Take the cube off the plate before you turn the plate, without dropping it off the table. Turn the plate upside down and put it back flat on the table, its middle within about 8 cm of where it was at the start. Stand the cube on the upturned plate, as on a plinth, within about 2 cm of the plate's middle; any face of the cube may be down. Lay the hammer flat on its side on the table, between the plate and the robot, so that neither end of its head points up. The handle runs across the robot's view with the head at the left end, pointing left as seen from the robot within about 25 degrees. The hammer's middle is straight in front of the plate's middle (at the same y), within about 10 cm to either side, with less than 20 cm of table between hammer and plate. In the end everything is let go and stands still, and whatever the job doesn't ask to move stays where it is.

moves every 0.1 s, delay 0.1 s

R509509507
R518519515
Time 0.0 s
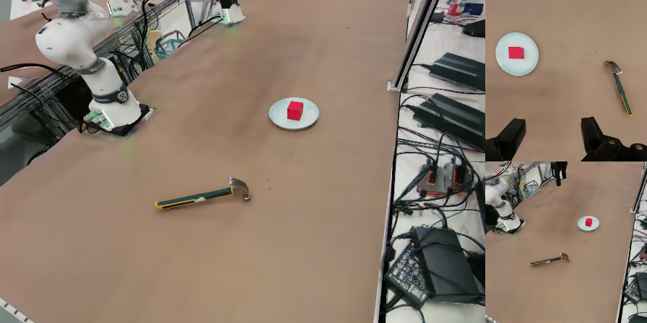C548 R491549409499600499466499406063e381491451

R525529520500501500500
R529537523
R529540523
R520530516
R518530514500503499500
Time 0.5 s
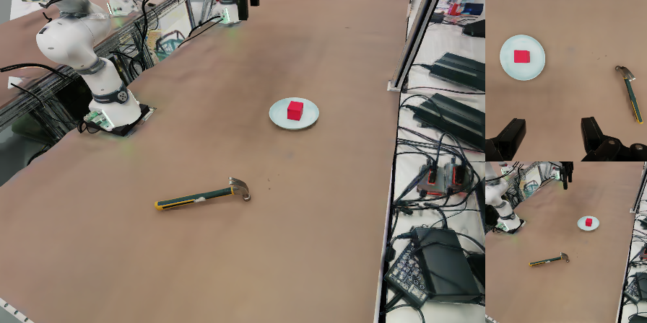C548 R499559416498600499467498406063e386492451

R517530514500503498500
R519535517500503498500
R514528515
R515531516
R516533516
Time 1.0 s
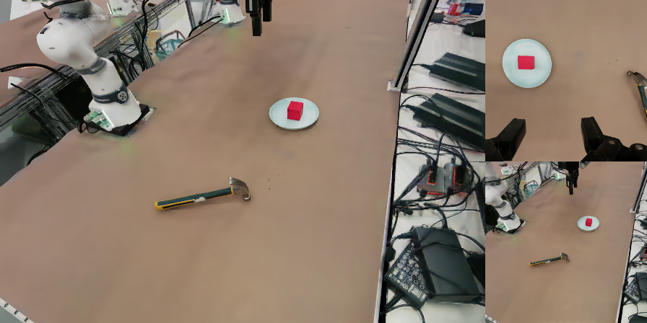C548 R507571422498600499466499406063e392494451

R518538517
R514530514
R514532514501503500500
R515534514500503499500
R518538516500503499500
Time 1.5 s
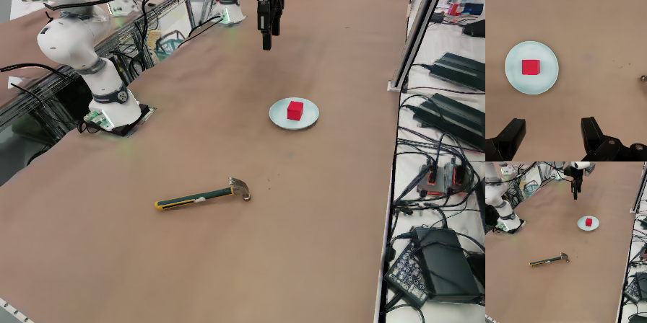C548 R512582426498600499465499406063e397497451

R514531513
R514533513
R515534513
R517538514
R513530512
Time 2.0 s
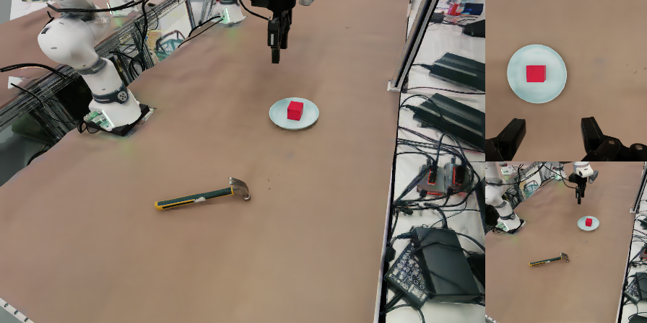C548 R518595431499600500464499407063e403500451

R513533512500503499500
R514534511
R516538512
R512531510
R513533510
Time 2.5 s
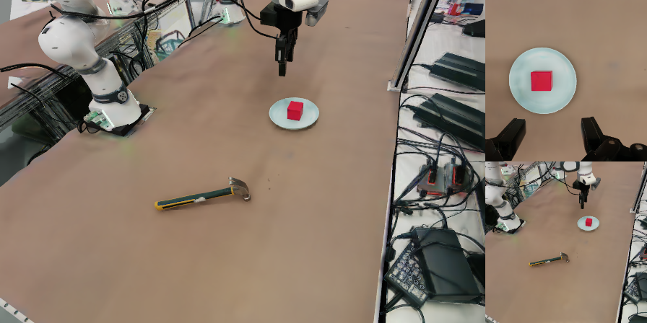C548 R523608436499600500463500407063e410504451

R515534511
R517538512
R515530509
R516533508
R517534507499503499500
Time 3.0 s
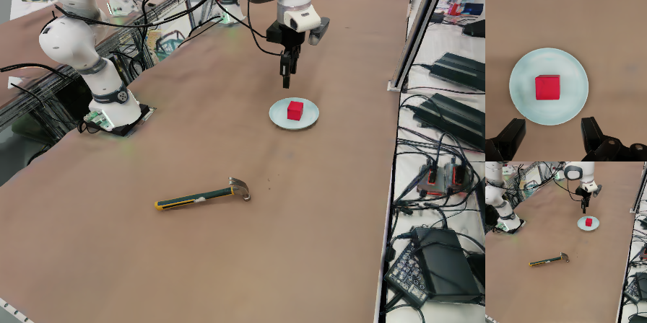C548 R527621441499600501463500407063e416509451

R517535507499503499500
R515531506
R513527504
R512522503
R510518501
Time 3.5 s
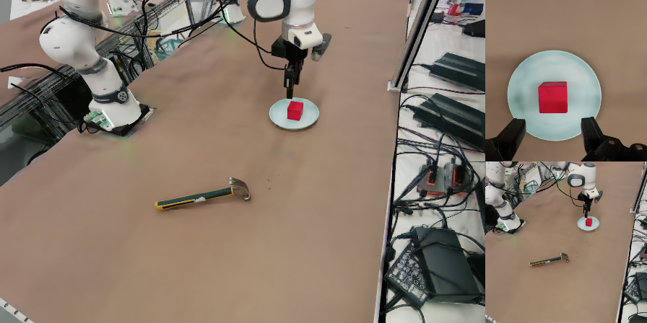C548 R531633443499600501462501408063e422515451

R509515501
R508512500
R507510500
R506509500
R506509500
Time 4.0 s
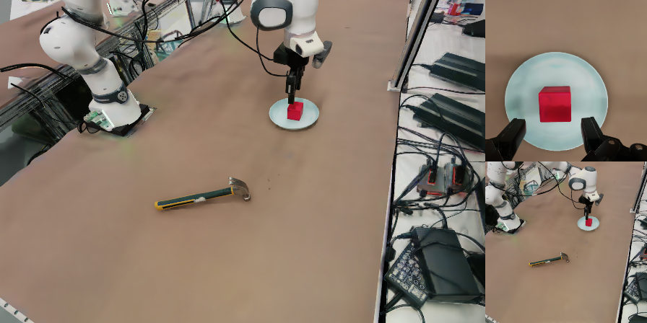C548 R532639444499600501462501408063e424518451

R506510500
R506507500
R505505499
R505502499
R505500498
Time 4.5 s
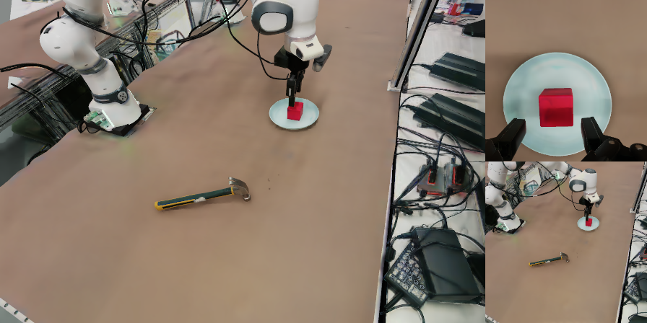C548 R532642445499600502462501408063e426520451

R504500498
R504500498
R503501499
R502501499
hold
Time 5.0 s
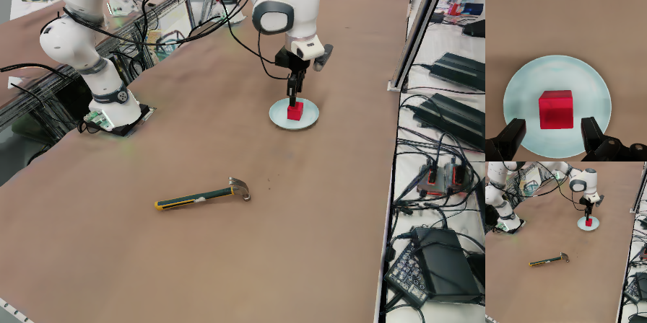C548 R533642444500600500461500408063e426520451

hold
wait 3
R499511500
R499519500
R499525500
R499521500
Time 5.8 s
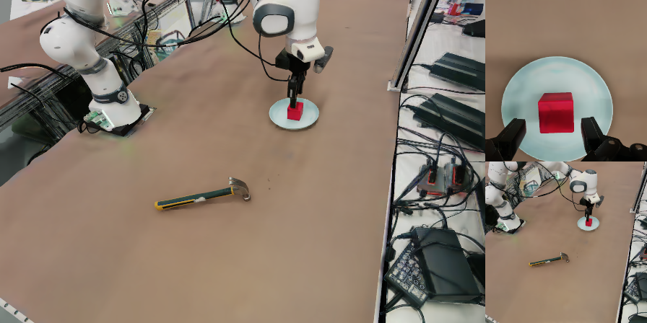C548 R534644444500600500461500408063e427521451

R499518500
R499514499
R500512499
R500510499
R500510499
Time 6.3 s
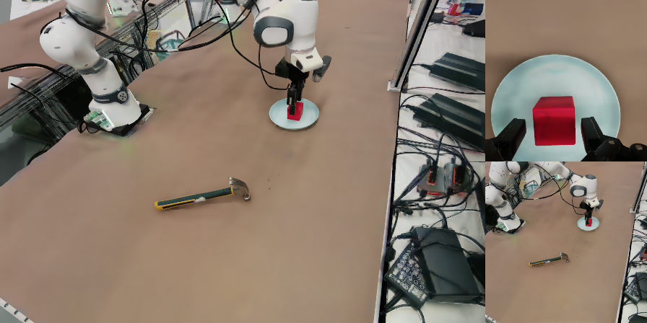C548 R533651444500600500461500408063e429525451

R500510499
R500510499
R500509499
R500506499
R500503499
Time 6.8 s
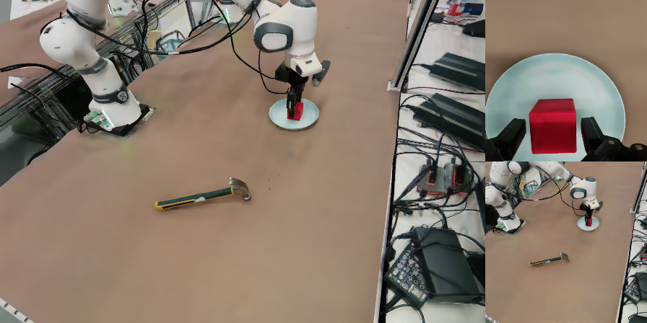C548 R533655444500600500461500408063e430526451

hold
hold
hold
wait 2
R500500499500499500460
R500500499500499500460
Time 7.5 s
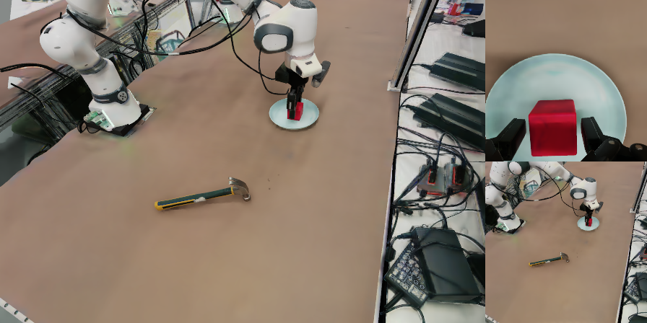C548 R534655444500600500461500408062e430527451

R500499499500499500460
R500499499500500500460
R499499499500500500460
R499499499500500500460
R494488500500498500460
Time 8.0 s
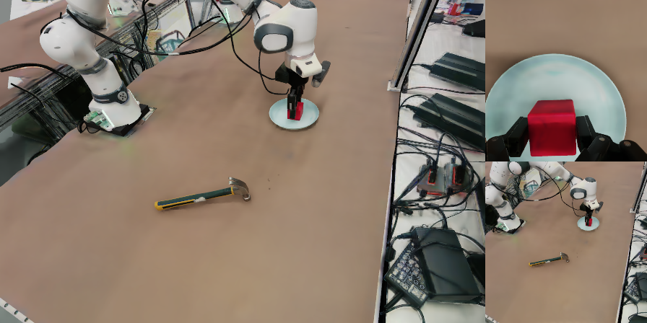C548 R534655444500600500461500408050e430526451

R488476500500497500490
R475470502500493500490
R460467504500490501490
R449469505500489501490
R441476506501488501490
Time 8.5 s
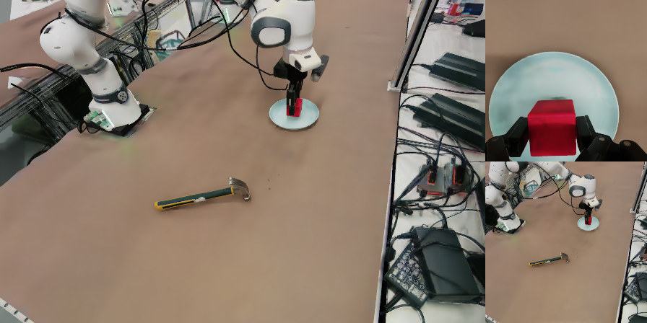C548 R531650444500600499465499406050e427522451

R436482507501488501490
R436487507501489500490
R435493507501488500490
R435498508501488500490
R438500507501488500490
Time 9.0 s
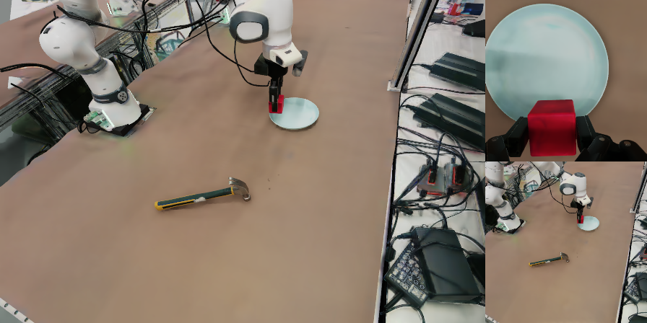C548 R512647446499600499478499402050e417510452

R446504506501489499490
R455505505501491499490
R463505504501492499490
R470503503501493499490
R477502502500495499490
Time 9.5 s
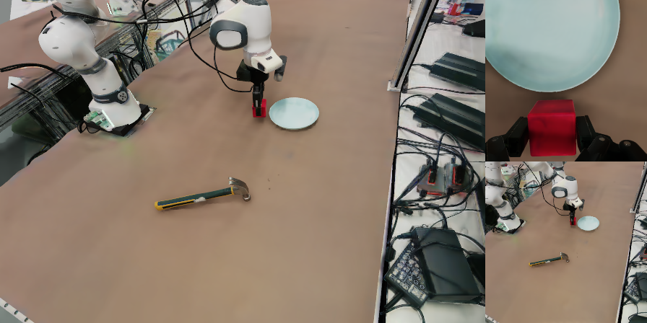C548 R500652448498600500487500401050e412506452

R482501501500497499490
R486501501
R487501501
R488502501
R489503501
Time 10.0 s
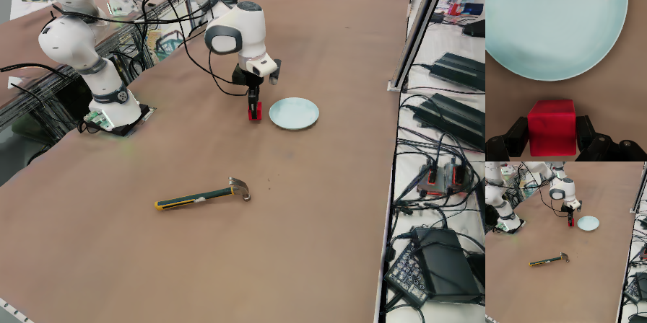C548 R496655448499600499489499401050e411506452

R490503501
R492501500
R494500500
R494499500
R494499500
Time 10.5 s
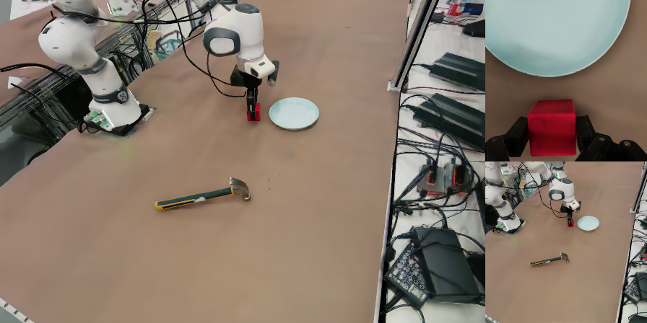C548 R495656448499600499489499401050e411506452

R494499500
R494499500
R494499500
R494499500
R495499500
R496499500
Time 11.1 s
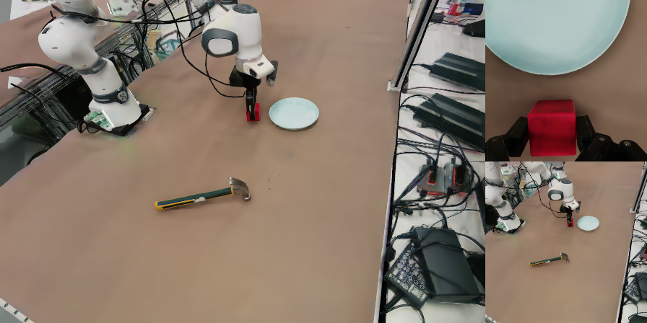C548 R494656448500600500490500401050e411505451

hold
hold
hold
hold
R502499501
R502499501
R502499501
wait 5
R502499499500500500514
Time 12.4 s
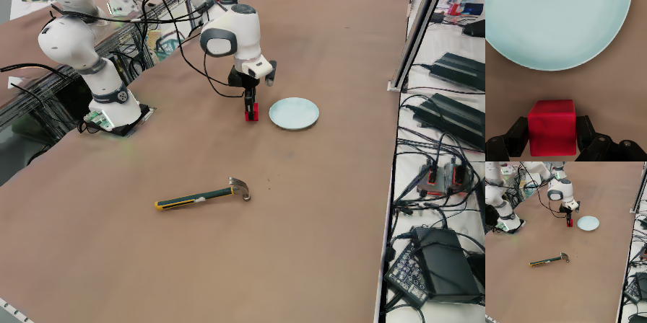C548 R493656448499600500491500400050e410505451

R502499499500500500513
R502485499500500500513
R501472500500500500508
R512460507496500501500
R523453515492500501500
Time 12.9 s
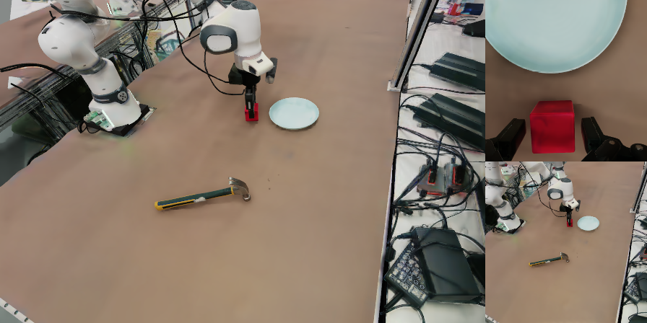C548 R494652448500600499491499400063e409504452

R533462522491501501500
R538475526490502501500
R540489525491502502500
R542499521491502502500
R546507520491503503500
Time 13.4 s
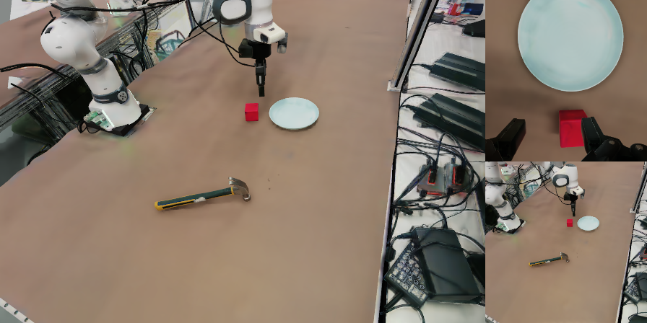C548 R505637457501599490493490401063e407502457

R548511519491503503500
R550514520491503502500
R549516519491503502500
R544516517491503502500
R539516514492502502500
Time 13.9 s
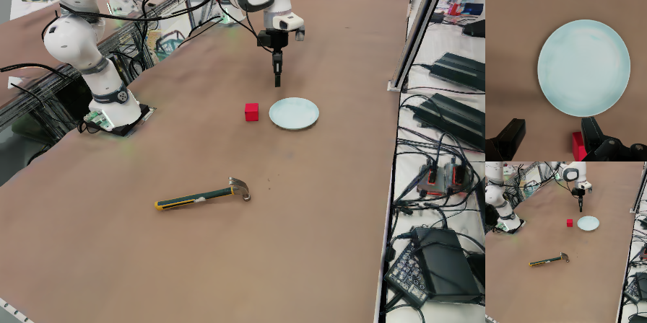C548 R520636465499598481493481402063e417510462

R528515509494502501500
R523517506494502501500
R519518503493502501500
R517518503492502501500
R516518505493502501500
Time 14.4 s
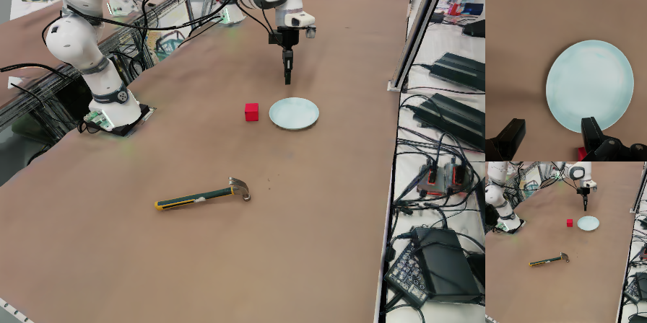C548 R529638468498597475493475404063e424518465

R514517505493502501500
R513516505494502501500
R513516504494502500500
R513516504494502500500
R510515503495502500500
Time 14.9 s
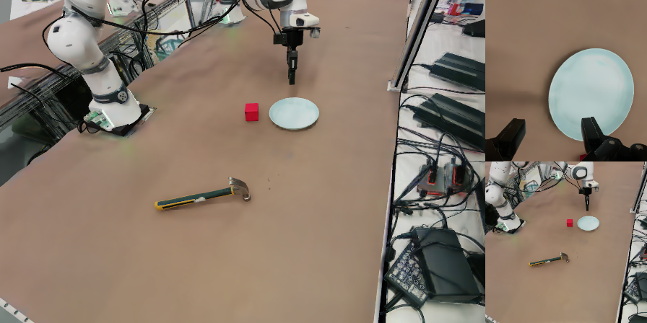C548 R533640469497595470493470405063e427523468

R507514503496502501500
R505512502496502501500
R503511501497502500500
R503511501497501500500
R502511501497501500500
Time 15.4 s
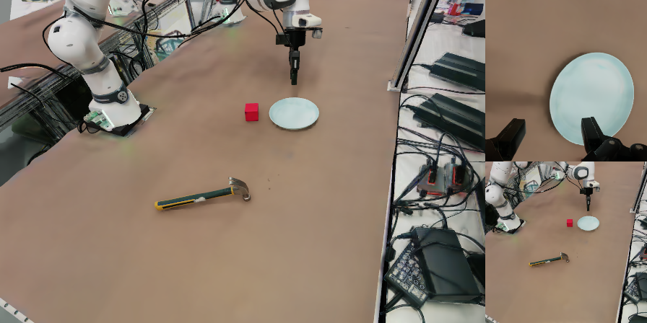C548 R534641469497595468492468406063e429525469

R501510502
R501508502
R501504501
hold
R500498499
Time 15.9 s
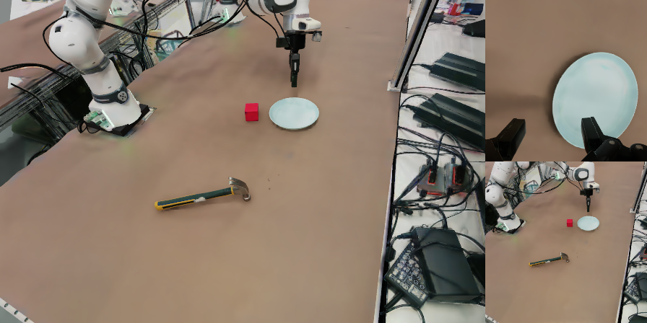C548 R535644470497594466492466407063e430528471

R500497499
R499498500
R498499500
R498500500
R498500500
R498500500
R498500500
R498500500
R497511496501500500467
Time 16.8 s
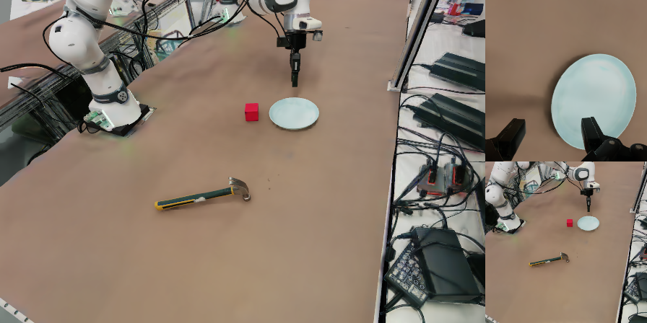C548 R535643470497594465491465407063e431528471

R497520493501500500467
R497527491501500500469
R500529491501500499476
R503527493501499498483
R504523495501499498489
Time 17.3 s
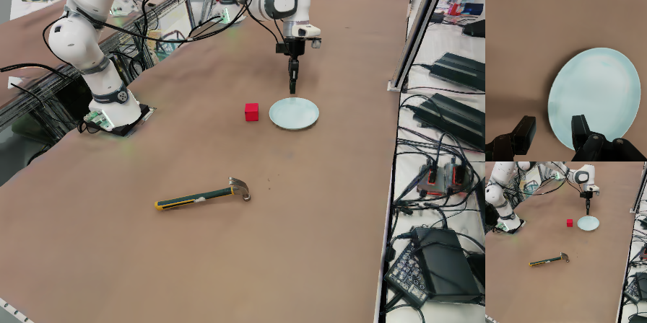C548 R533649467494594465491465407038e432530470

R505518496501499498495
R505515497
R506513497501499497500
R506513497501499497500
R506514497501499497500
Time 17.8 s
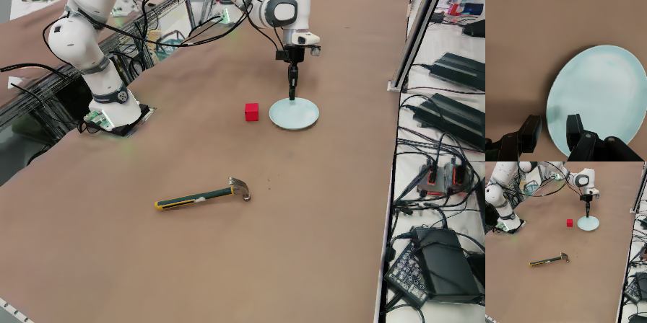C548 R533654465494594465492465407030e433532470

R505513497501499497500
R505510498501500497500
R505507499501500497500
R505505500501500497500
R505505500501500497500
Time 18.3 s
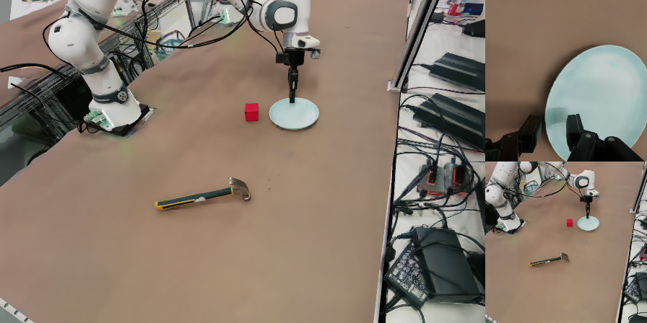C548 R533656465494593465492465407030e434533470

R505505500501500497500
R504505500
R502504499
R501502499
hold
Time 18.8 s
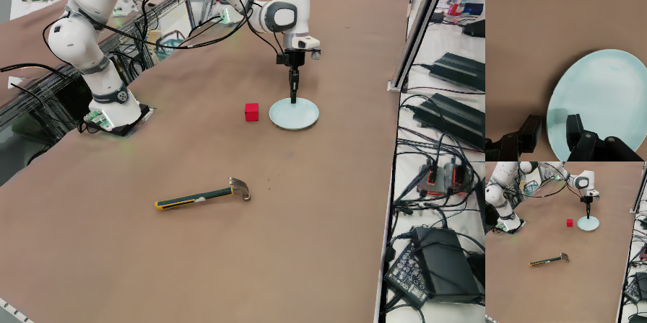C548 R534657465496594466491466407030e434533470

hold
R499502500
R499502500
R499502500
R499502500
R499502500
R499502500
R499502500
R499502500500500500470
R499501500500500500470
R498501500500500500473
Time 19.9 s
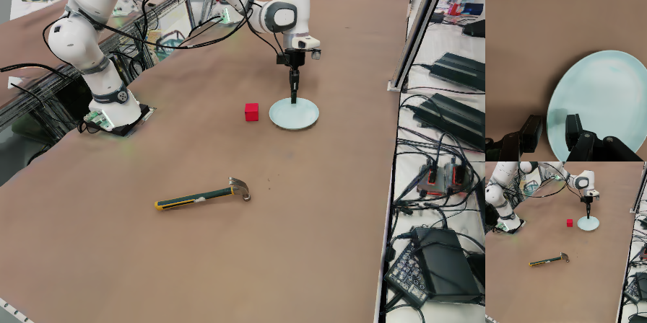C548 R535657465497594466491466406021e434533470

R498501499500500501479
R497501499500500501486
R498500498500500501492
R498500499500500501493
R498500499500500501493
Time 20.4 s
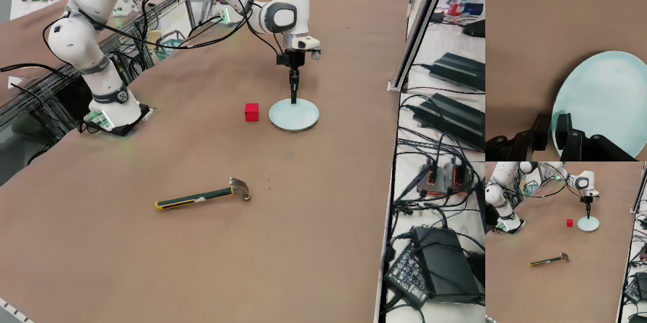C548 R535657465497594466491466406008e433533469

R498500499
R498499499
R498485499
R498471499
R498449498503500501493
R498428499507500500493
R496423500515499500494
R493427502523498500495
R491436502527498499500
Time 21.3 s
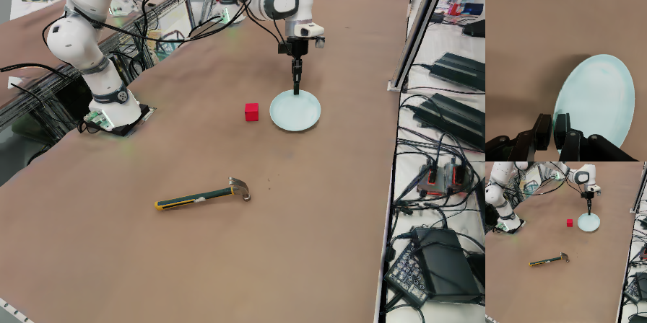C548 R536643462498596472489472405004e430526465

R490443501529497499500
R491449502529497498496
R494453505529497497496
R495455506529497496496
R496456507529496496497
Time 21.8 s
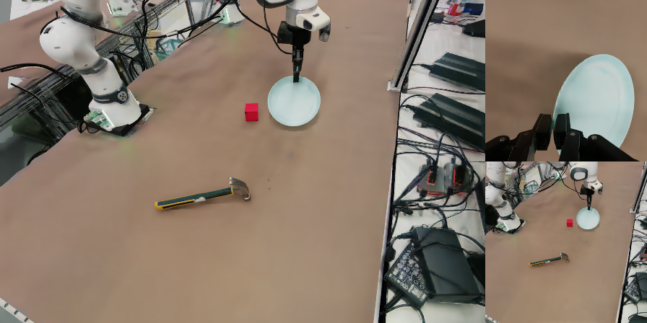C548 R535627458500600506487506401004e423516452

R496456507529496496497
R497455506529496496497
R498457506529496496497
R500457506529497495497
R503459505529497494497
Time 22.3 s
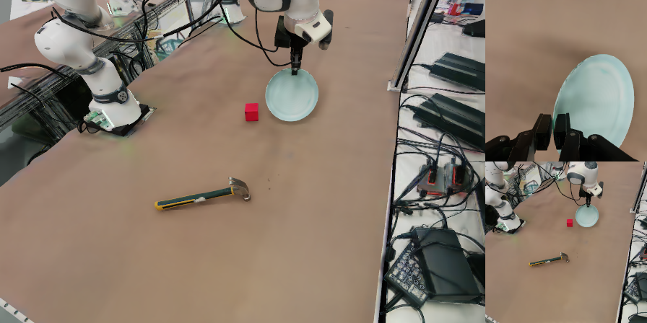C548 R532618456502592539487539409004e418514441

R507460505529497494497
R509465504530497493497
R512469504531497493497
R514475502531497492497
R515478501531497492497
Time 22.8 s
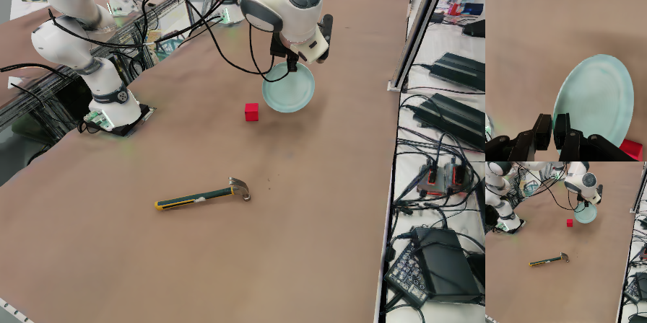C548 R530611455505574567488567427004e417517431

R516480501529497492497
R516481500527498492497
R516483500525498492497
R516485499524499491497
R516492499520499492497
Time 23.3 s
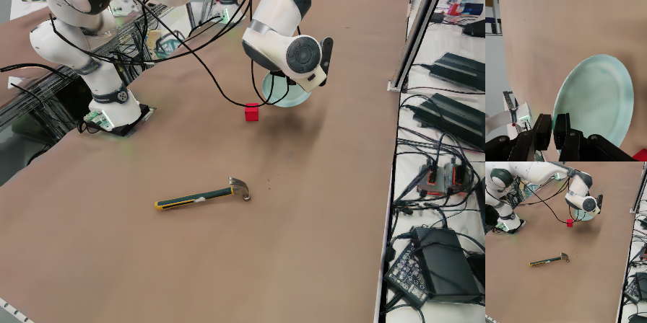C548 R529612454506550586489586450004e420527421

R515496499516499492497
R515497500513499492497
R515491501510499493497
R514490500507499493497
R513493500504499493497
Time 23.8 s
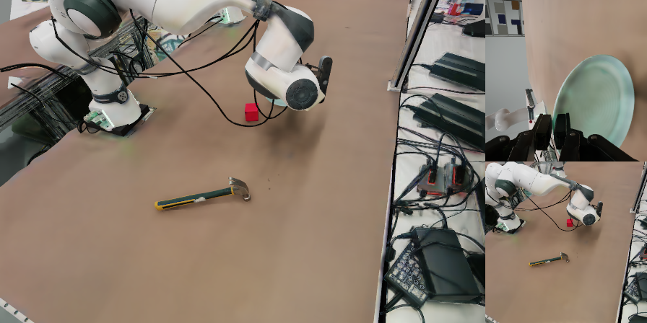C548 R530616453508538592491593463004e422536416

R512496501503499494497
R512499501503499494497
R512502501503499494497
R511505501503499494497
R511506501502499494497
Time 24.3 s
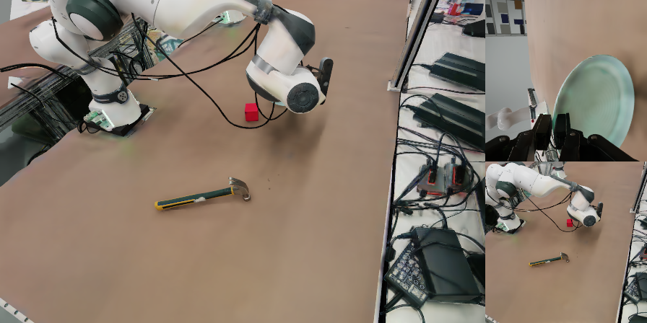C548 R530617453507536593491593465004e422537415

R511506501502499494497
R511506502501499494497
R511506502501499494497
R511506502501499494497
R510506502501499494497
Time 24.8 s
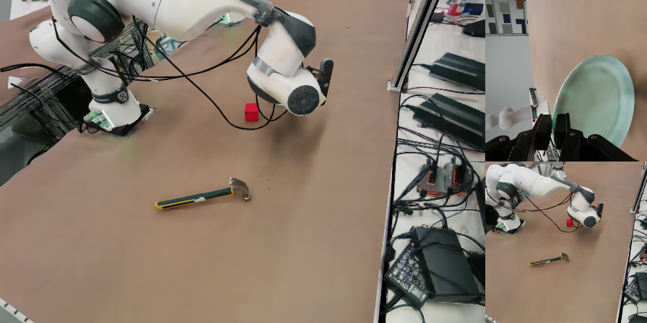C548 R531617453507535593491594466004e423538415

R510506502501499494497
R510506502501499494497
R510506502501499494497
R510506502501499494497
R510506502501499494497
R510506502501499494497
R510506502500499494497
R510506502500499494497
R510496502500499494497
R510486502500499494497
R510473502500499494497
R510461502500500494497
R510462501500500494497
R509466500500500495497
R507472500501500496497
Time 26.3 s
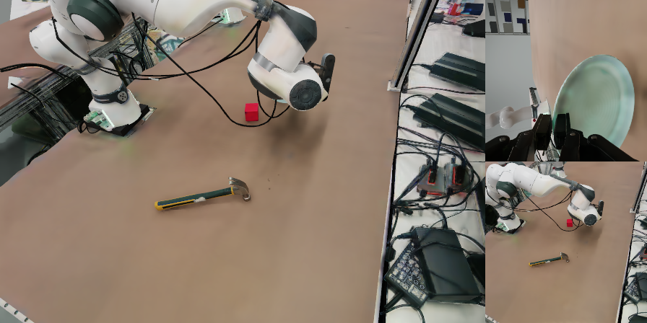C548 R532613453507535593493593465004e422537415

R506477500502500497497
R505480501502500497497
R505480501502500497497
R504481501502500497497
R503485500
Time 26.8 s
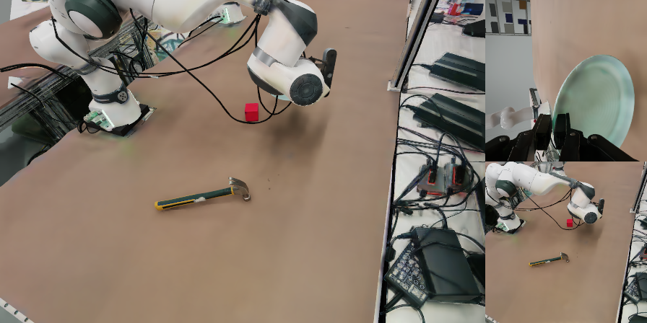C548 R533610453508535593495594465004e422536416

R502491500
R501497499
hold
R500503500
R500503500
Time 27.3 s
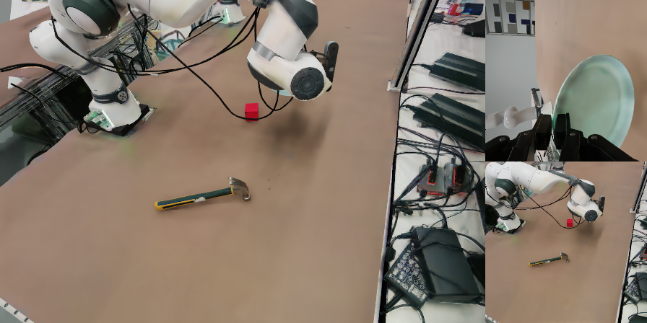C548 R533606453509534594496594466004e422535416

R500503500
R500503500
R500503500
R500503500
R500503500
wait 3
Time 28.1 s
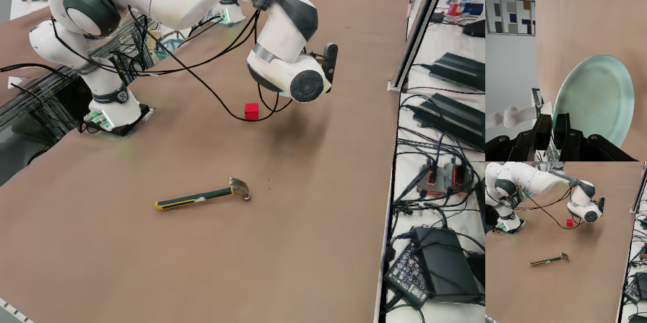C548 R533607453509534594497594466004e422535416

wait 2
R501505499504500500497
R501510499508500499497
R501517498511500499497
R502521496511500499497
R503520495510500499497
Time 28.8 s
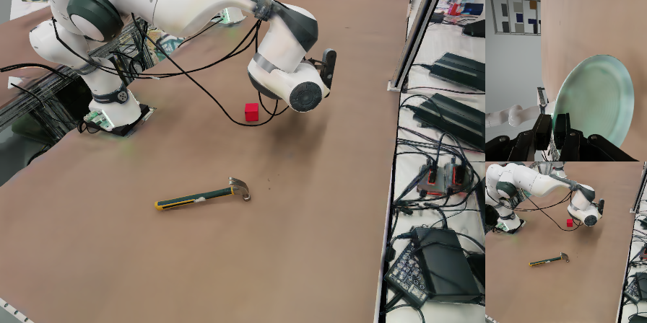C548 R532610454508528596497596472004e423539415

R503512495507501499497
R504507495505501499497
R504503496
R503502496
R503504497
